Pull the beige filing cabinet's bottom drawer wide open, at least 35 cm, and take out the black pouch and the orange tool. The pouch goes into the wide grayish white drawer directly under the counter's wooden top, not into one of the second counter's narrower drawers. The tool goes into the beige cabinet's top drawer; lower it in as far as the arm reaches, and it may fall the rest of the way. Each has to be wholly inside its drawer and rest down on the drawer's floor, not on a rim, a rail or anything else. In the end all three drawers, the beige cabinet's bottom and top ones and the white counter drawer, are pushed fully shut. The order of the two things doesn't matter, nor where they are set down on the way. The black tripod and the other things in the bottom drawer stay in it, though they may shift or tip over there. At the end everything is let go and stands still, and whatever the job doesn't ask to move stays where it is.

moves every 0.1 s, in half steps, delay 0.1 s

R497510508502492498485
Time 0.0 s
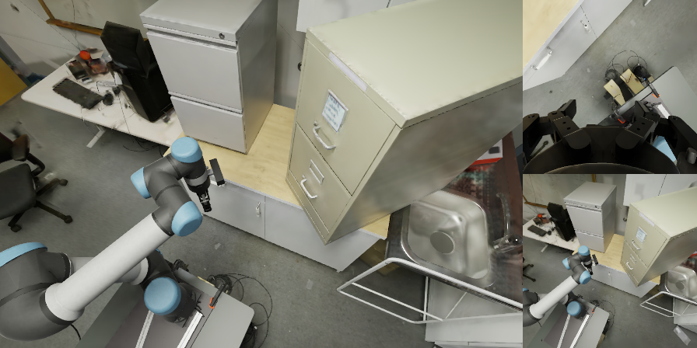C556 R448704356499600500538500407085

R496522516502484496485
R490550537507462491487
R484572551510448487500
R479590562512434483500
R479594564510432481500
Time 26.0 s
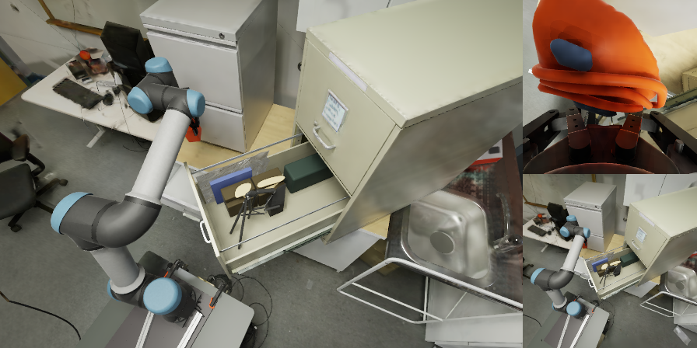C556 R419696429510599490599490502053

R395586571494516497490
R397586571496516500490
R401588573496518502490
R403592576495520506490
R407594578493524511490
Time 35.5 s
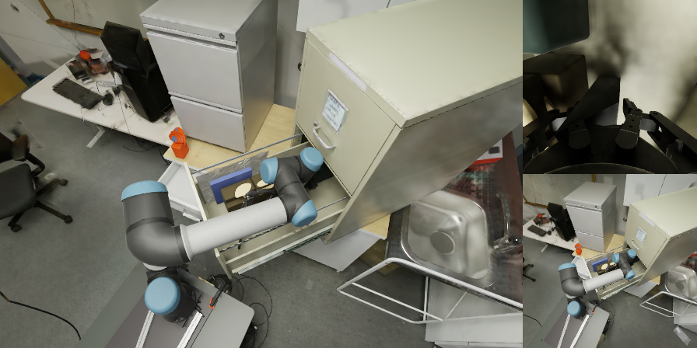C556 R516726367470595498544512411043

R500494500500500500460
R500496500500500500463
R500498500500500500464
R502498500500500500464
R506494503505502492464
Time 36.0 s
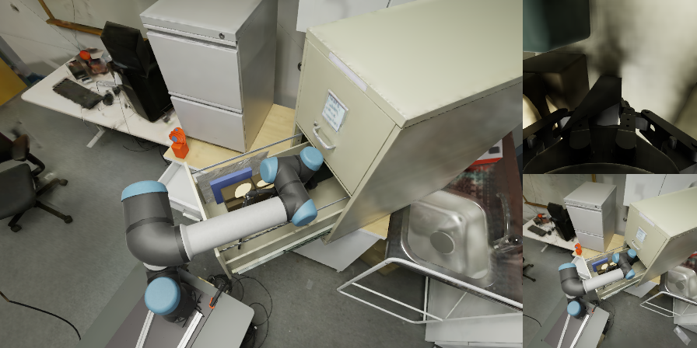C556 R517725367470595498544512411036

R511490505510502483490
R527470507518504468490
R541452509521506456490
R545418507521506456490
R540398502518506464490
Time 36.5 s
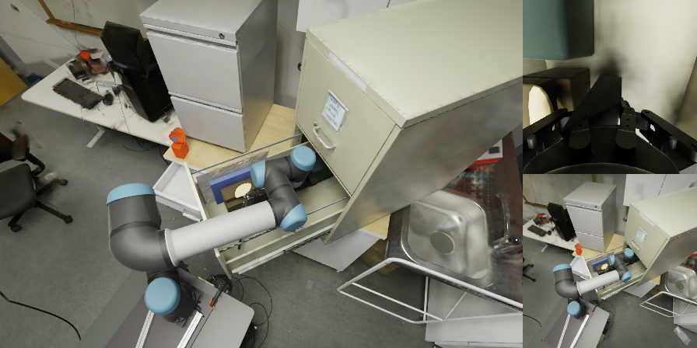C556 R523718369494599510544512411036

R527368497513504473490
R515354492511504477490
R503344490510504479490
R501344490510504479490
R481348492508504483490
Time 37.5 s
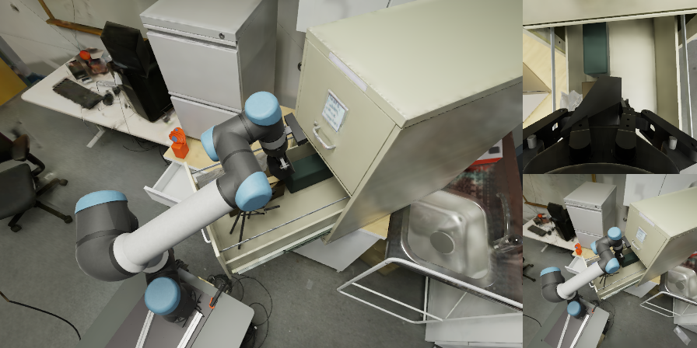C556 R507660376523595520531513406036

R377446575509532493490
R375452575509534493490
R369470574507534495490
R369484574507536495490
R368514568504534496490
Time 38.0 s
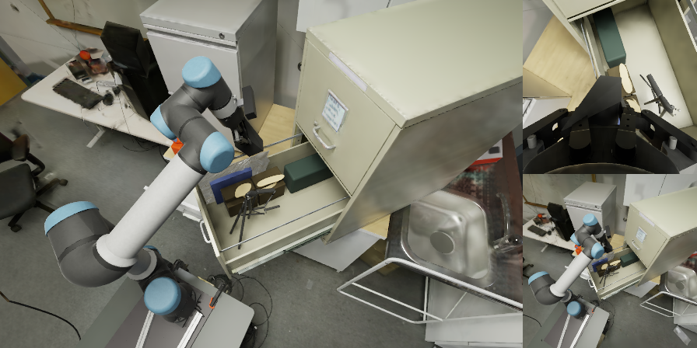C556 R482653392531593518508517402036

R370536564500536498490
R379568555494534499490
R386584548490534499490
R395602537486532496490
R398610533485532494490
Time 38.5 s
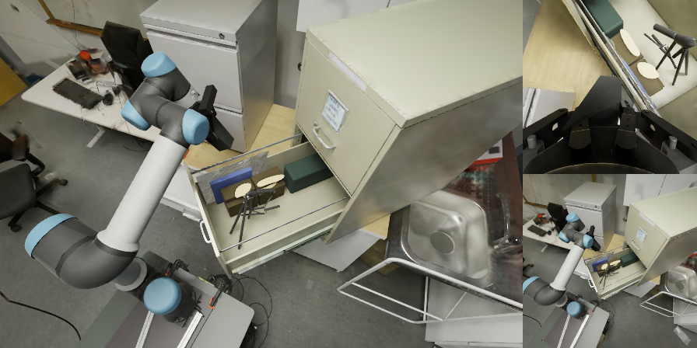C556 R454667404536593505482513403036

R407618526483530490490
R411622524483528488490
R417628519481526486490
R422630517481524486490
R430636514482522482490
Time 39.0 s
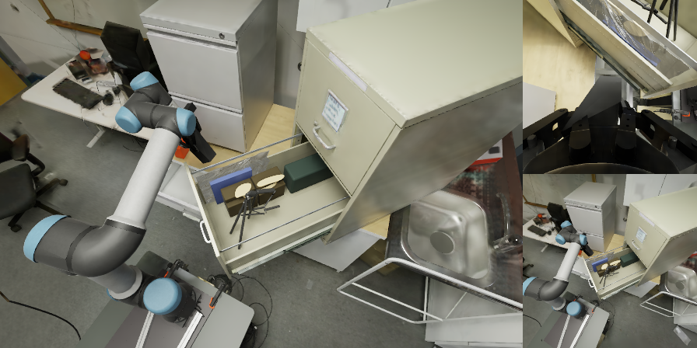C556 R433697409545588482460502408036

R434638515484518480490
R444642512485516476490
R451644511485512476490
R465648508485508472490
R471650507483504472490
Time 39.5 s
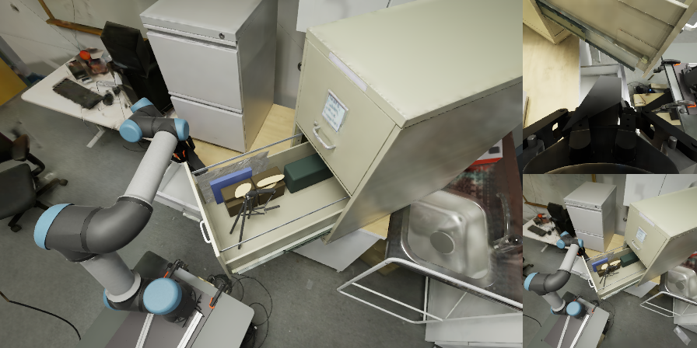C556 R422726412556577468451500413036

R485652506483496468490
R491652507481492468490
R498648504485490470490
R500642504487492476490
R500634500493494487490
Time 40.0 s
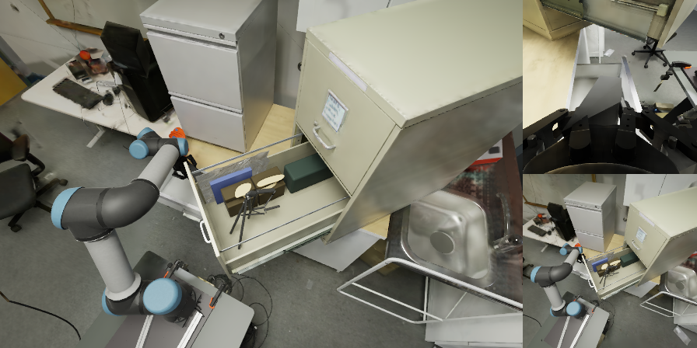C556 R420759413573558463455500411036

R500628500497496494490
R500624498
R500622498
R500598498
R500572498
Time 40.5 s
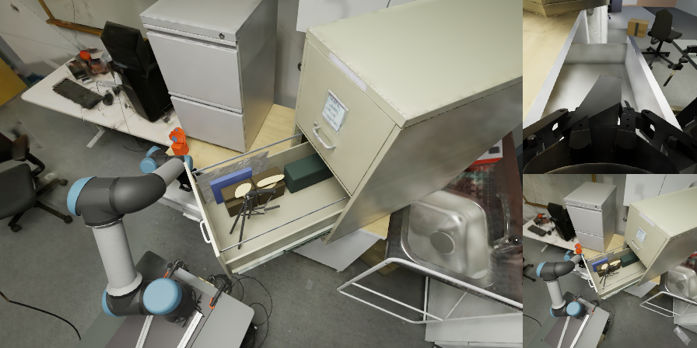C556 R420787413575555464456500410036

R500536498
R500516498
hold
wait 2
R500512498
R500524498
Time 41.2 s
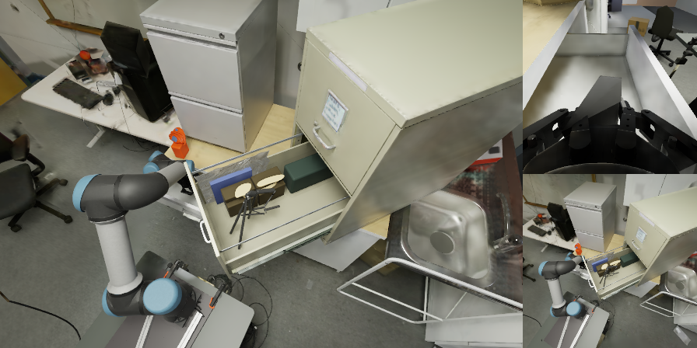C556 R420791413575555464456500410036

R500532498
R500532500
R500520500
R500510500
hold
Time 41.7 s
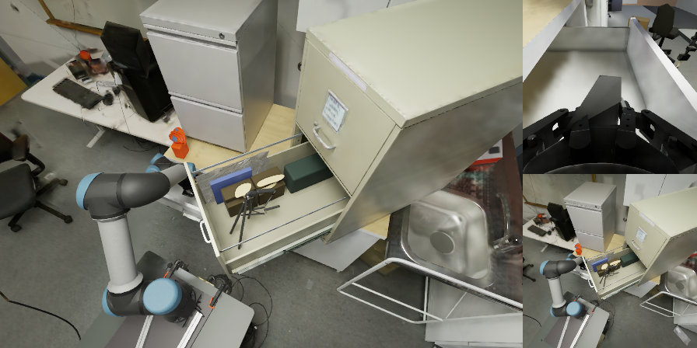C556 R420796413575555464456500410036

hold
R500502498500500500522
R500500498500500500522
R500500500500500500522
R498500500500500500515
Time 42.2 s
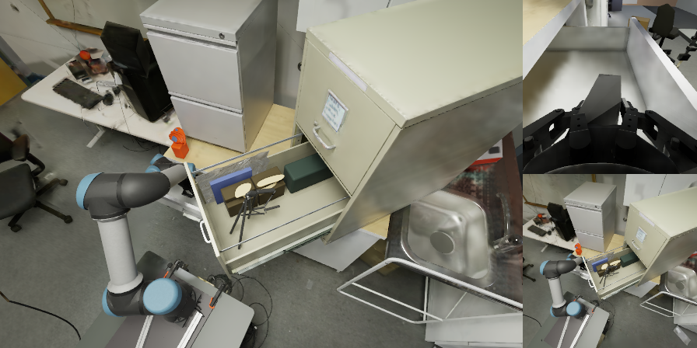C556 R420796413575555464456500410055

R487492507
R477482511
R462460520
R453444523
R457412523
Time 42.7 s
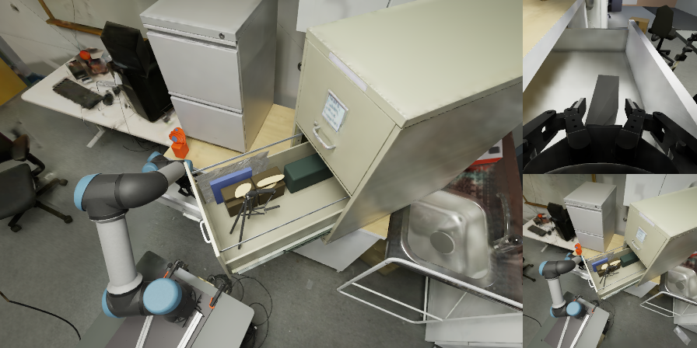C556 R414791415575555463456500410058

R468392519
R483404510
R489432507
R496468504
R498482504
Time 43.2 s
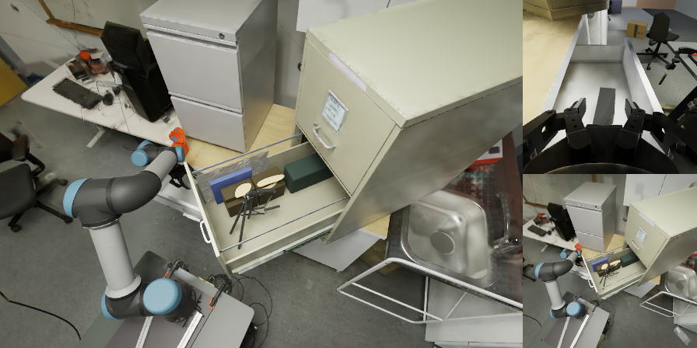C556 R410774418575555463456500410058

R498494502
R498494502
R500496502
hold
hold
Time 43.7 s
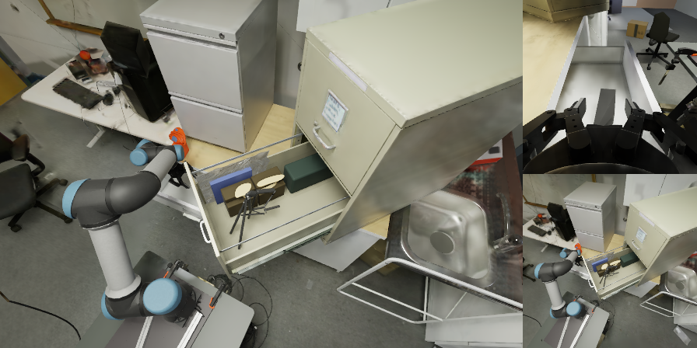C556 R410774418575555464456500410058

hold
R488498485507500507460
R475496469515500514460
R445492431533498526460
R426490405547496533460
R410496385560488535476
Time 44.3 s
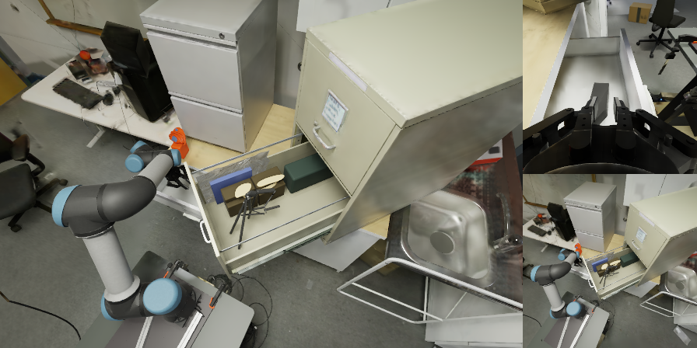C556 R402772408567570475456510411014

R412506386563482531487
R421528399562478523500
R431542412558478519500
R449562438551482512500
R461574451545484507499
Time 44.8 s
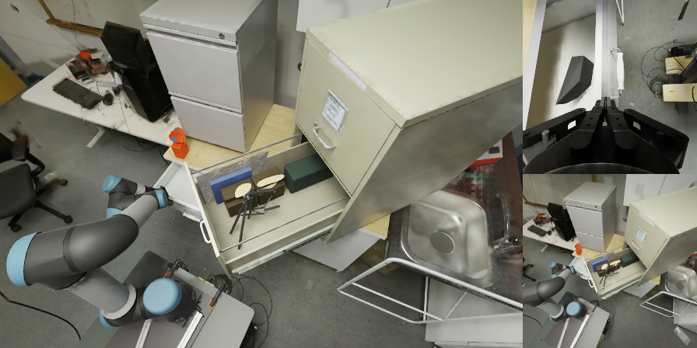C556 R384780386552582525465547419001

R477586475538488500499
R486590484535490496499
R500594500531494493499
R509598505529496491499
R525574527517498494499
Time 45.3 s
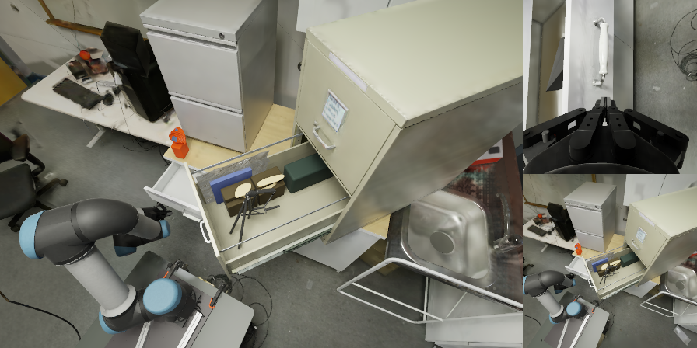C556 R382800385552570549471568433001

R533550544506500497499
R529518546
R519512530
R510504517
R508504515
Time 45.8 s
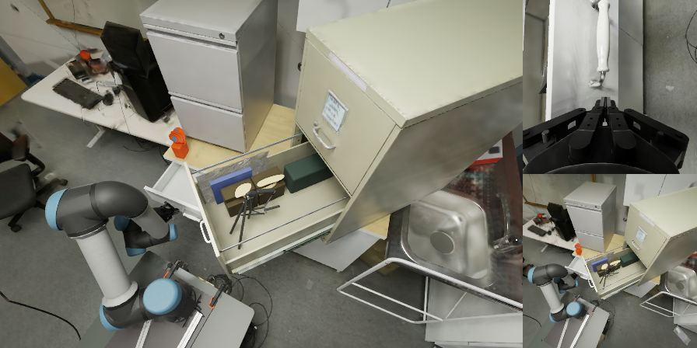C556 R387803393552569550472570434001

R509504513
R509504513
R512504517
R512504521500500498499
R517504530502500498499
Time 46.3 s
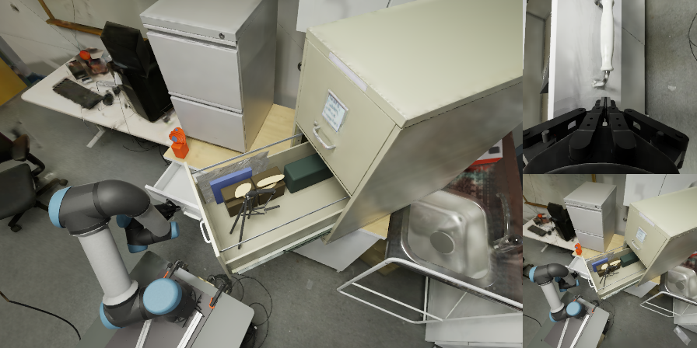C556 R388803397552569550472570434001

R520504536504500496499
R525504549504500496499
R528504555506500497499
R533504568506502497499
R536504574508502497499
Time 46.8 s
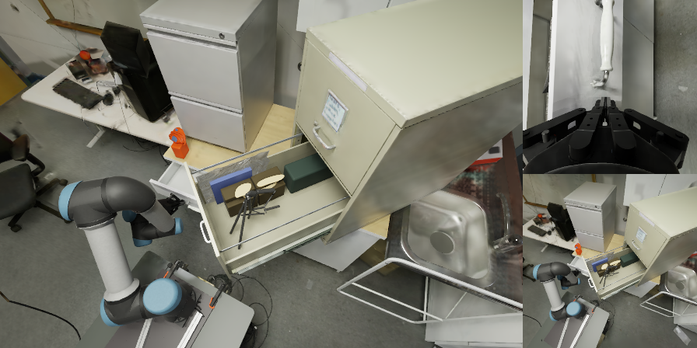C556 R394803409554565554474574438001

R539504585509502495499
R542504591511500495499
R545504600511500495499
R547504602511500495499
R544504593511500495499
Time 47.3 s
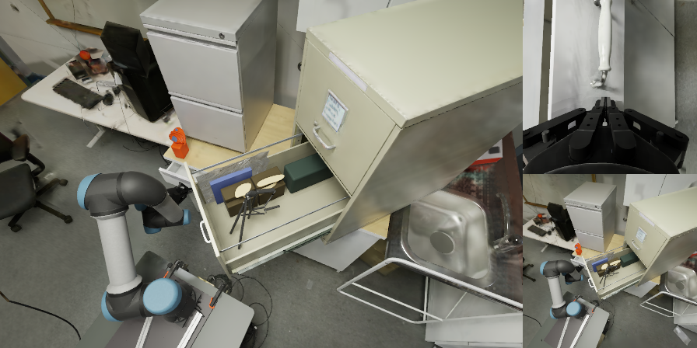C556 R401804429556559559476579443001

R541504583508500497499
R533504566506500497499
R528504553
R518506534
R514506522502502500499
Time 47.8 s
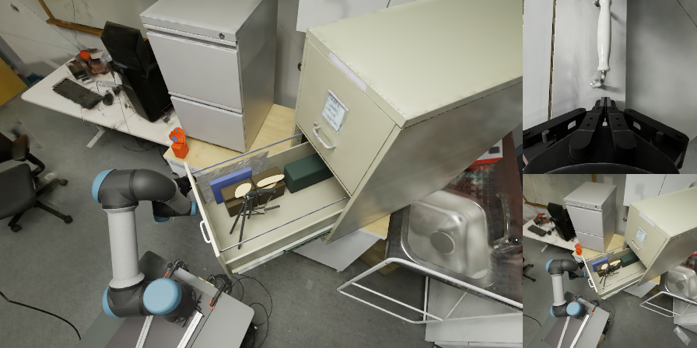C556 R408804444557555562478582447001

R509506509
R506506503
R504504498
R504504498
R504504498
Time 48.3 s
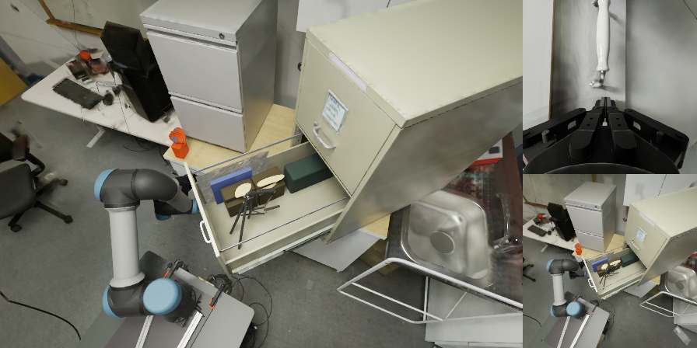C556 R408804445557554562478583448001

R502504498
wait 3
R504500504
R505500511
R505500509
R502500504
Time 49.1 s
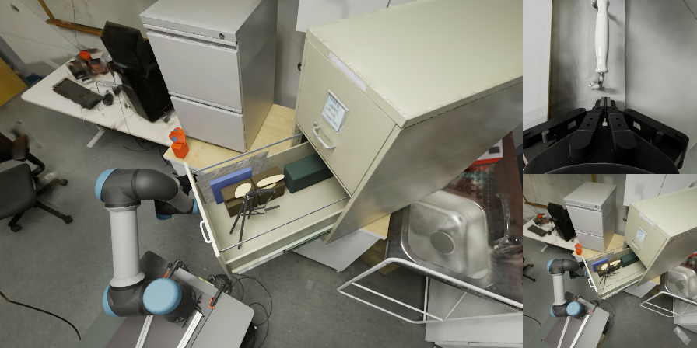C556 R409804446557554561478583448001

hold
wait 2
R490494485
R479488470
R471470432486490496499
R470454410473482491499
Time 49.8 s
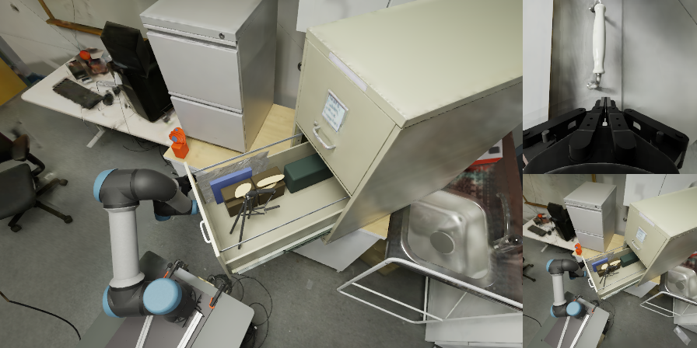C556 R407803441557555561479582446001

R485440398453470485499
R499436403446464482499
R511432403440460479499
R513430399442460477499
R516428395442458477499
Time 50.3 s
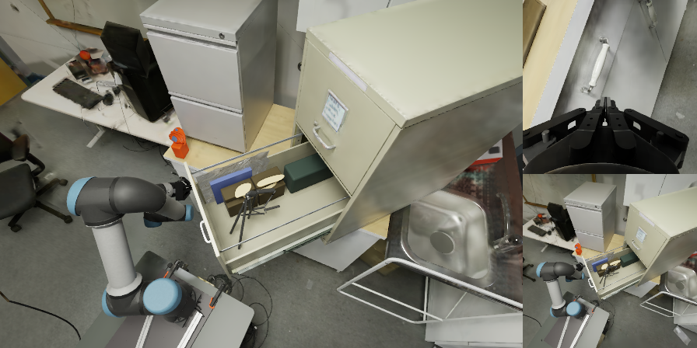C556 R407789418551571549508553415001

R518426391444456478499
R519424387444456478499
R519424385444456476499
R519424383444454476499
R521424382446454478499
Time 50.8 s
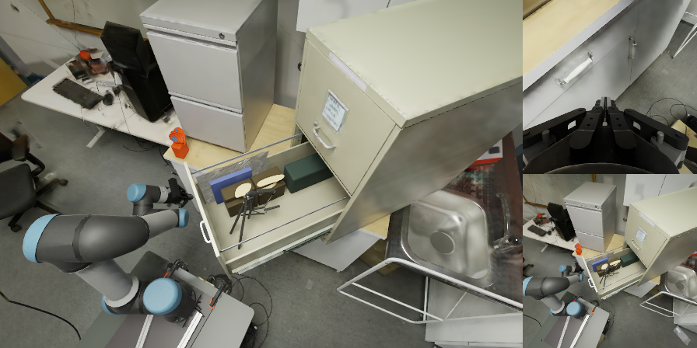C556 R411773393551580532544507411001

R524422378446452480499
R526422376446452480499
R528420374446450480499
R530420373446452480499
R533420371446452482499
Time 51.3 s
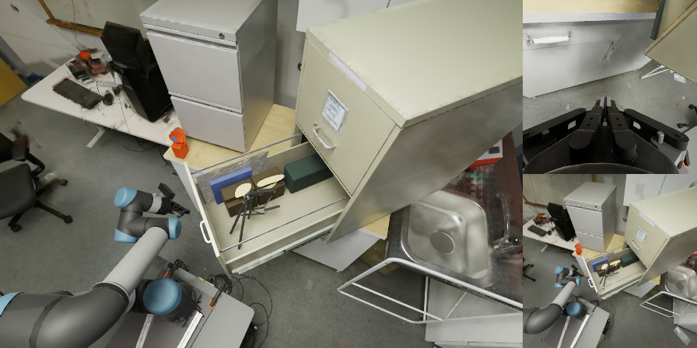C556 R417755365555582517572465440001

R535420369445452484499
R539418371445452486499
R542416372445454486499
R552416375443460486499
R558416376441464485499
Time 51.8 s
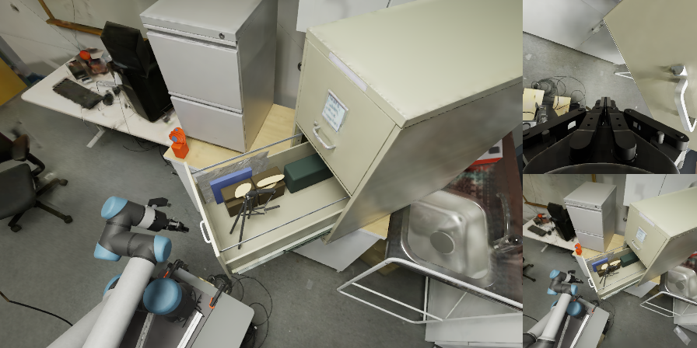C556 R426737336561579502579440490001

R575418384437474485499
R587420391435480485499
R605442411441494487499
R611462426447500488499
R595490464471504493499
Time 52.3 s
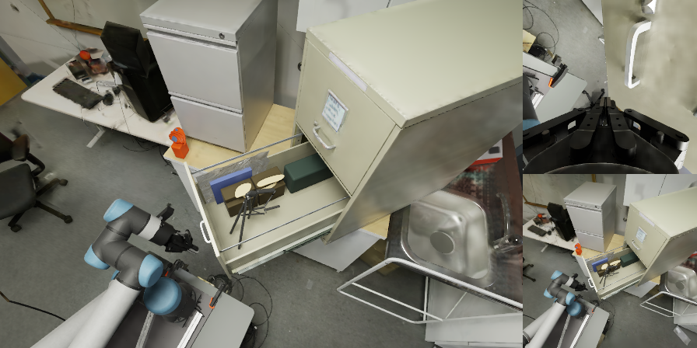C556 R449722312570566472571438532001

R571502494486500496499
R543508513
R529506511
R517502508
R515502508
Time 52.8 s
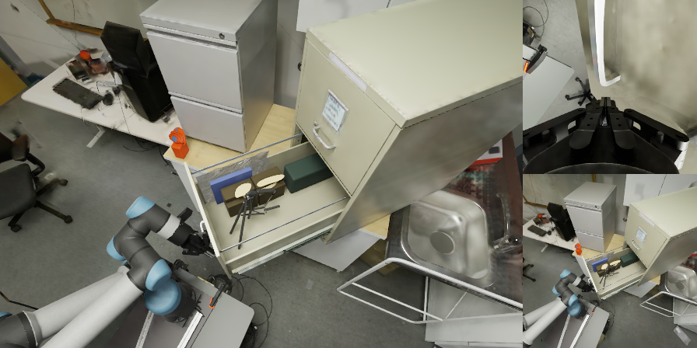C556 R457723313570565471571438534001

R515502508
R515502508
R519502508
R521502510504498502499
R531502513506496503499
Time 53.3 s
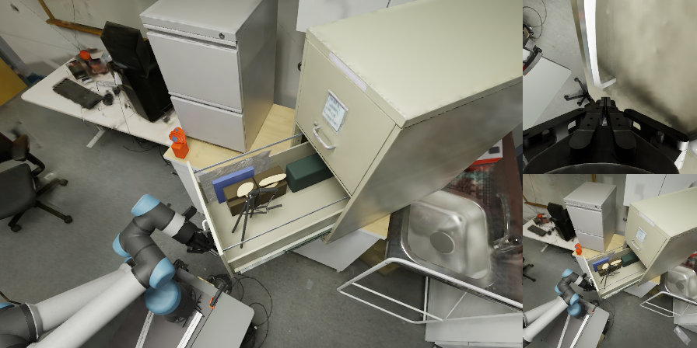C556 R462722315570565472571438533001

R538502518506496503499
R550502524506494501499
R557502527508494503499
R567502532510492503499
R575502535510492503499
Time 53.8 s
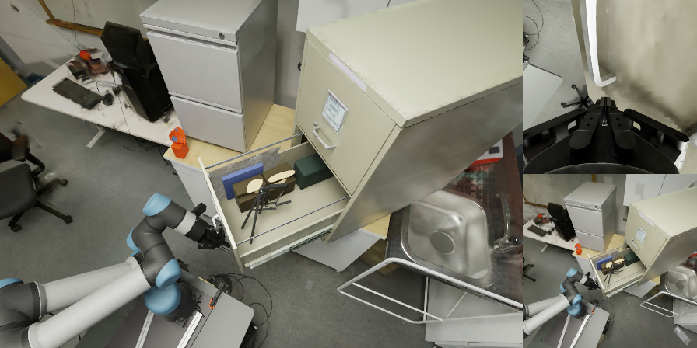C556 R472723320570568478571438533001

R584502540512490503499
R592502542513488506499
R599500547513488506499
R603500548513488506499
R605500550513488506499
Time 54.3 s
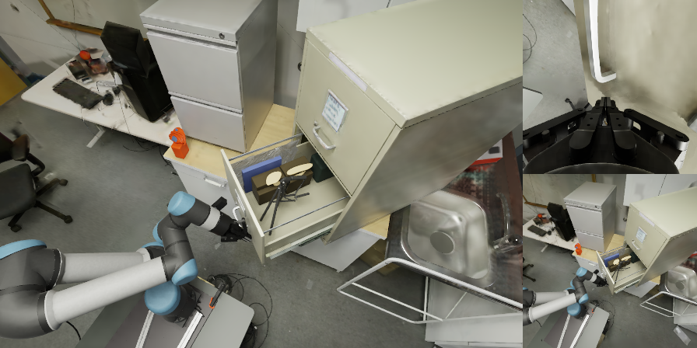C556 R493723329569572490570437533001

R605500550515486506499
R607500550516486504499
R607500550516486504499
R607500550516488504499
R605500550513488506499
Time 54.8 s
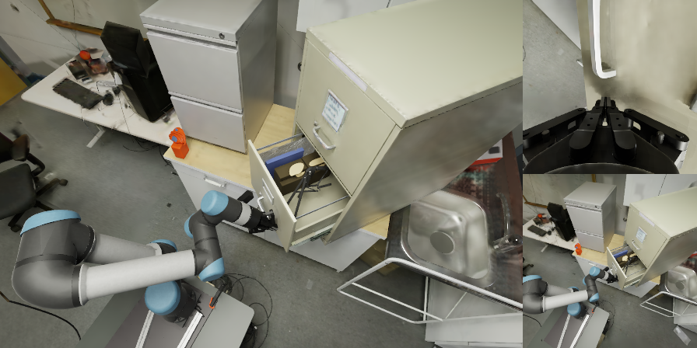C556 R519723341566575507569436532001

R605498550514488504499
R605498550514486504499
R605498550514488504499
R603498550514488504499
R594498545512490503499
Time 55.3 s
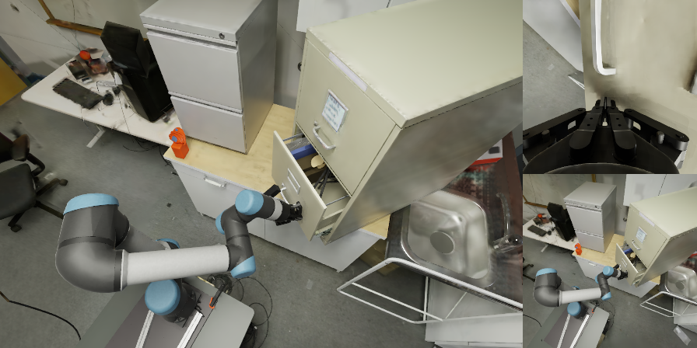C556 R541723351563576519569435532001

R582498539512490503499
R565498531508492503499
R553496526506494501499
R534496518
R525496513504498500499
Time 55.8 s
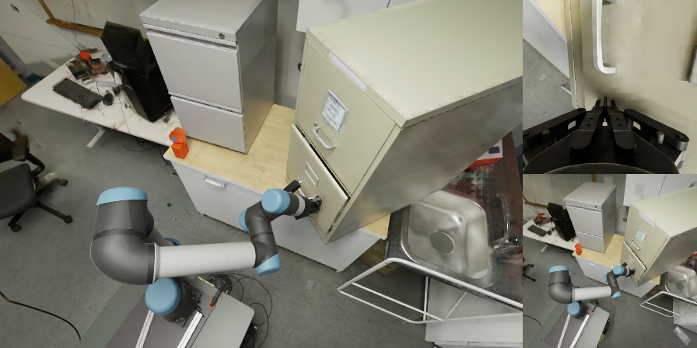C556 R555723358560576527569435532001

R511496507
R506496505
R502496502
hold
R500496502
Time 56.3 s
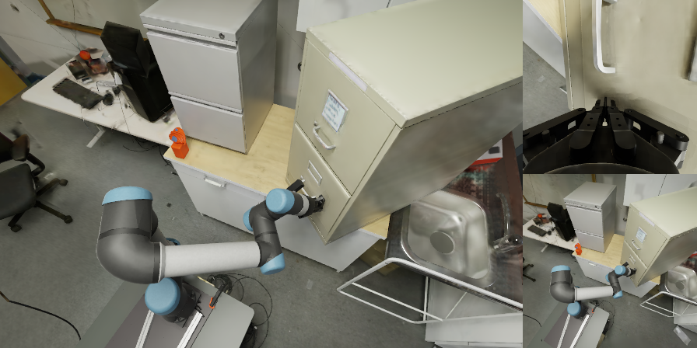C556 R556723358559576528569435532001

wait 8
R504498502
R508498505
R509498505
R509498505
R506498505
R504498502
hold
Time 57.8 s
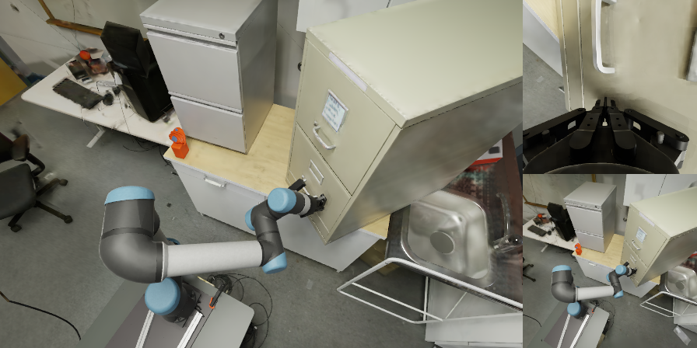C556 R558723359559576528569434531001

hold
R487492494
R471484487
R446454482498500502499
R430432480498500504499
R432396494495500509499
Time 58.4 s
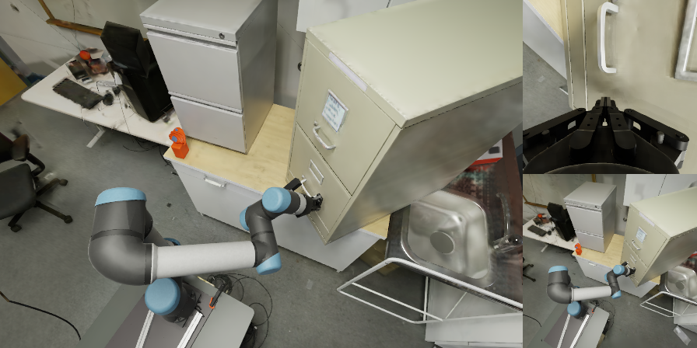C556 R550715357559576527569435532001

R447378510495500511499
R457364521492500513499
R457364521492500513499
R457364523492500513499
R459364524492500513499
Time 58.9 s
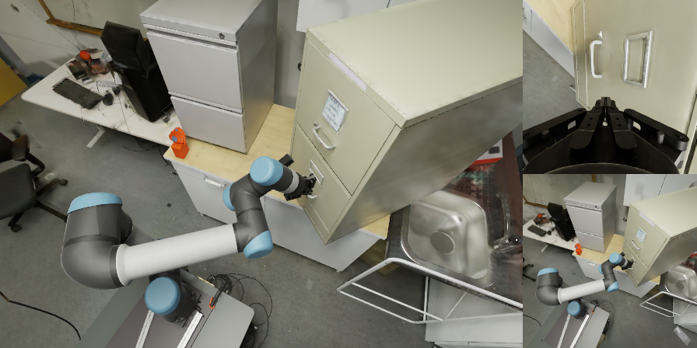C556 R540685361552582524574443535001

R463366526492500513499
R467366526492500513499
R472364531494500513499
R476366532494500513499
R482372532497500510499
